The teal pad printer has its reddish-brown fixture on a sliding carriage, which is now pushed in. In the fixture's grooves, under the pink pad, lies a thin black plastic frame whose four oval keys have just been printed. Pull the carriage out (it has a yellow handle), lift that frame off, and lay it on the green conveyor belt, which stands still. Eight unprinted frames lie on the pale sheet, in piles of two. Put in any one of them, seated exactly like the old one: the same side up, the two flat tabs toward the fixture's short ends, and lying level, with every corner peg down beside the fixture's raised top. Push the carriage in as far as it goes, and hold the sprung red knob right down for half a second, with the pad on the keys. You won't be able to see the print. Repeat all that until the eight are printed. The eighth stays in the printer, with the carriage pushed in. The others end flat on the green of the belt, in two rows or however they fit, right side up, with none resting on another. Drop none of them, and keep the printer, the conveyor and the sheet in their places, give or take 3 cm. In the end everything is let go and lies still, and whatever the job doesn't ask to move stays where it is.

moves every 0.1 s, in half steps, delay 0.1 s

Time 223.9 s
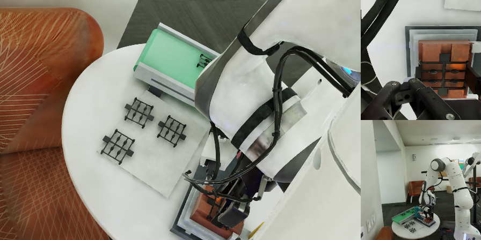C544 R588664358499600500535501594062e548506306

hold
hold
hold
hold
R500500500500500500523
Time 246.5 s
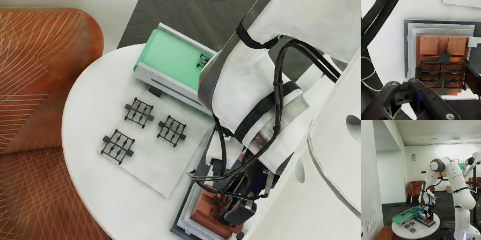C544 R590661359501600499530501595062e545506305

R431438554503460504490
R424446564503458504490
R440460553502468501490
R448468559502466501490
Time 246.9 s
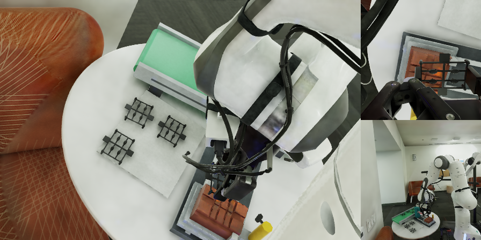C544 R581653366500600499510500600062e545502298

R452472566500462500490
R461476559500466500490
R465480570501462498490
R468484578499458497490
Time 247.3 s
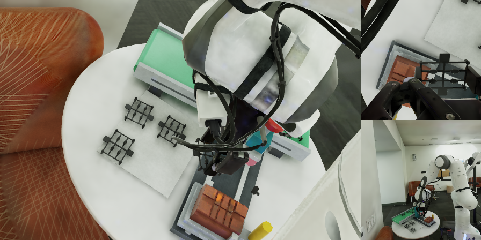C544 R574649374499600500493500600062e544502297

R477492569499464497490
R483498578497464496490
R490504588497460496490
R495506577497466496490
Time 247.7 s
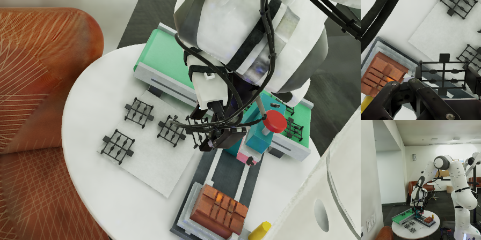C544 R570647383499600501473499596062e542504300

R498510585499464497490
R499512592499460497490
R499512581498466499490
R505516588498464499490
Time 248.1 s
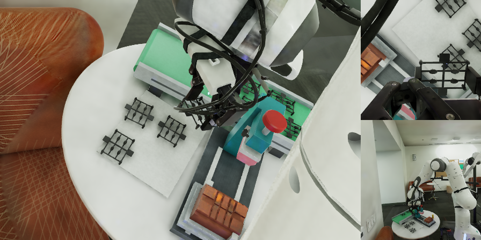C544 R569646394500600501455499589062e540507307

R509518595498460499490
R507518583498466499490
R515522586498464499490
R521526592498460499490
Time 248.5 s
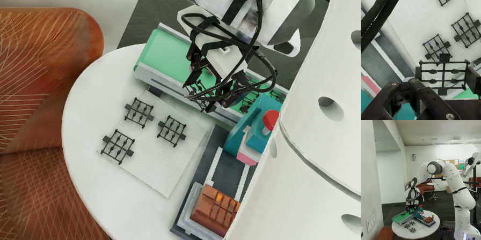C544 R571646405500600500439500579062e540512314

R518524579498466499490
R528528582500464500490
R535532585500460500490
R530528574500468500490
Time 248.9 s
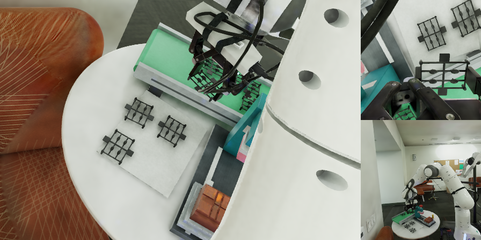C544 R575648415500600500425500566062e541518321

R538532575499464502490
R544536576499460502490
R537532568499466502490
R537538563500468500490
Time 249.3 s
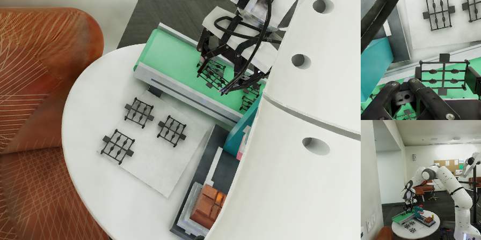C544 R582651423500600500414500551062e545524328

R532540559500470500490
R525540556500470500490
R519536549500476500490
R514536540500480500490
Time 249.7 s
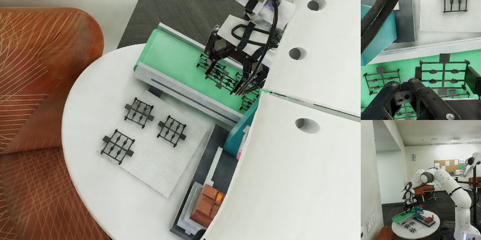C544 R588655429500600500407500538062e549530332

R507536532500482500490
R502534528500484500490
R500532524500486500490
R500528524501490498490
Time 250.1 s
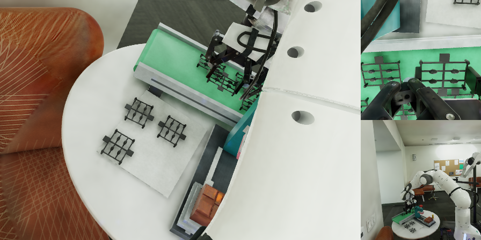C544 R591658431500600500405500530062e551534335

R499528522501492498490
R498528519
R496526518
R497522516
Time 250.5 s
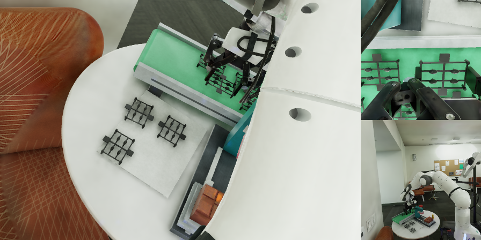C544 R591661432499600499404500527062e552536336

R496518518
R496514518
R496512518
R496512518
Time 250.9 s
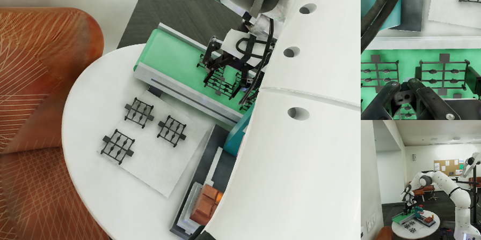C544 R591662432499600499404500527062e552537337

R497512516
R498510514
R501508512
R503504508
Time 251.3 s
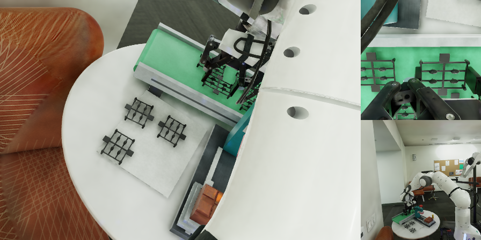C544 R590663433499600499403499526062e552538337

R503502504
hold
hold
hold
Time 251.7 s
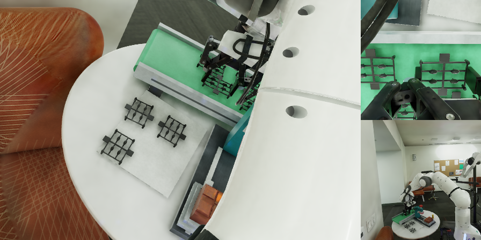C544 R591664434500600500403500525062e552539338

hold
R499504497
R499510497
R499512497
R499516497
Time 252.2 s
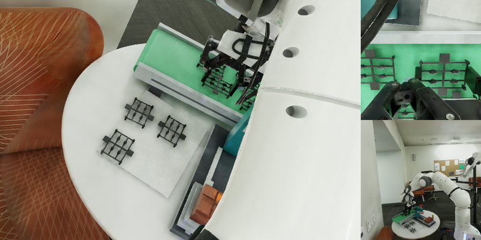C544 R590664434500600500403500526062e552539338

R499512497
R499508497
R501504498500502500517
R501502498500502500517
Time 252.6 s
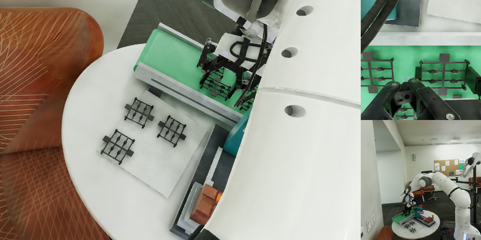C544 R590665434500600500403500526062e553540338

R501502498500500500517
R501502498500500500510
R500492496
R498484495
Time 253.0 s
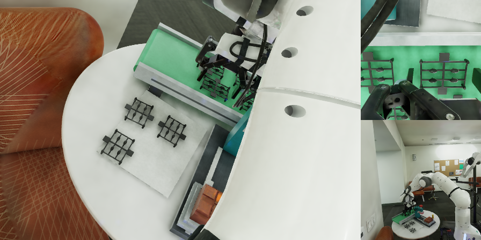C544 R590666434500600500404500526079e553540338

R497470492500506500500
R493456490499514502500
R481446484497528501500
R465442475497540501500
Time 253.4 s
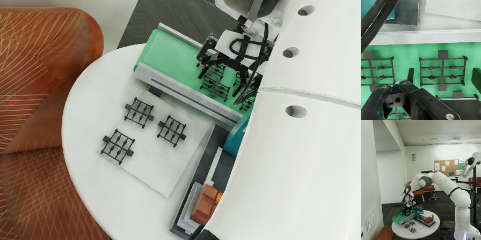C544 R590664435500600501405500530078e552539338

R450446461496548500510
R439454451495552502510
R434462443495554502508
R435468436496554503500
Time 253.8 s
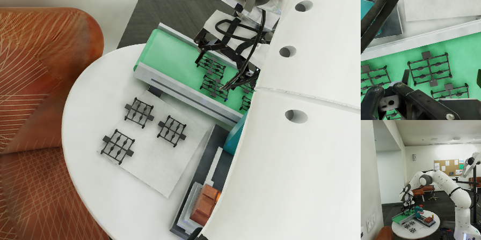C544 R585658434501600502414500552089e548534335

R442474431496556503500
R445478428498556504500
R453484425500558504500
R457486422500558504500
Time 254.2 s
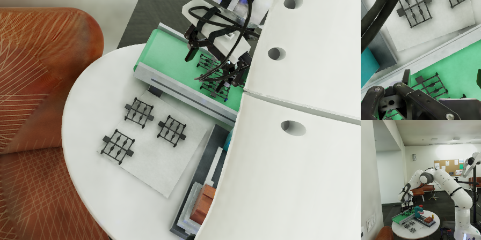C544 R577656428502600499432502573088e543529332

R461490418500558504500
R464490417503558504500
R464492417503558504500
R465494415503558504500
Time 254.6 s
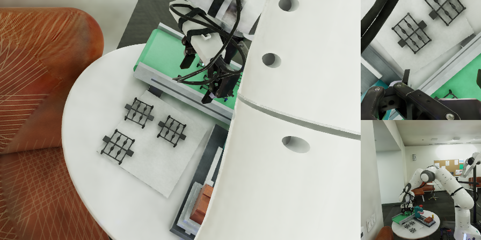C544 R572657420502600499455502589088e538525328

R467500416502556505500
R468504417502556505500
R477516427500558504500
R483524437500558504500
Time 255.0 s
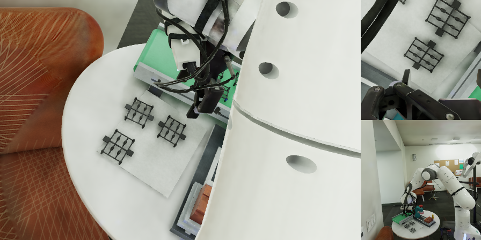C544 R569660411502600499481501598088e535522325

R495534460501558503500
R504542478501558503500
R508532488502542501500
R511536496502538501500
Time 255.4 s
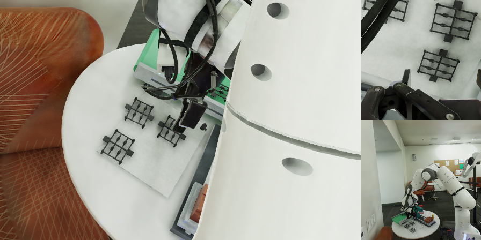C544 R567665406500600499509501600088e533522325

R508536502502536501500
R506536505502536501500
R504526506500526500500
R502524505500520500500
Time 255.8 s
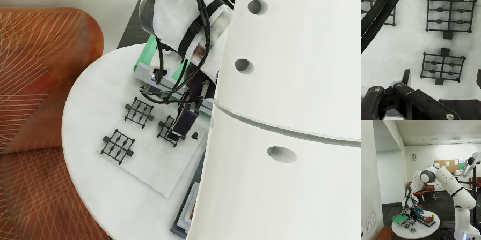C544 R569670405500600499526501597088e532526328

R500520504502516501500
R498520504502514501500
R496518503501512503500
R496518503501508503500
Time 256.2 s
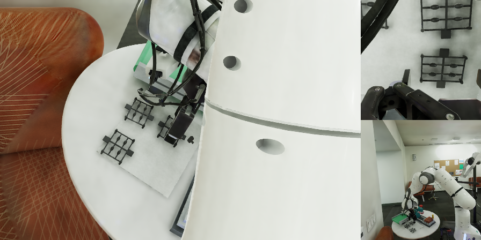C544 R570674405501600499532501595088e531528330

R496518505503506504500
R496516505503506504500
R496512503
R498506504
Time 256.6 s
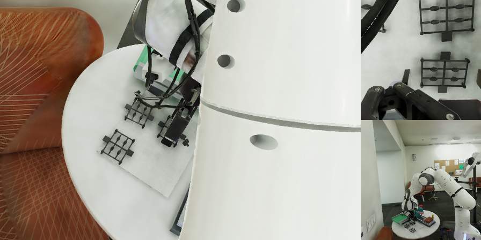C544 R569676405501600499534501594088e531530331

R498502504
hold
hold
hold
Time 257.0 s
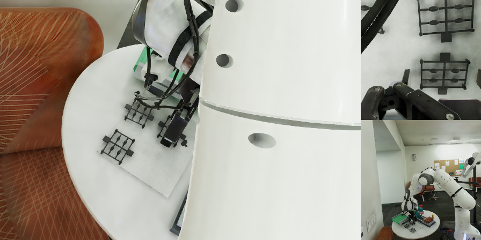C544 R569677406501600499535500594088e531530331

hold
hold
hold
hold
